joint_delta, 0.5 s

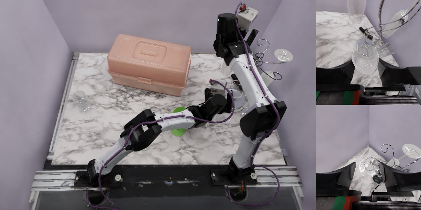R joints 14 107 115 -32 56 19, 502 -310 362, 70 -68 -23, -69 -72 3, 79. L joints -66 137 107 12 -27 -32, 333 -279 138, 76 -59 -26, -48 -79 38, 69. Camera -164 56 955, 50 -2 -87, -2 -100 2

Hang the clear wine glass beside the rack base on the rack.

R591338469360382681512 L554370305717514261459
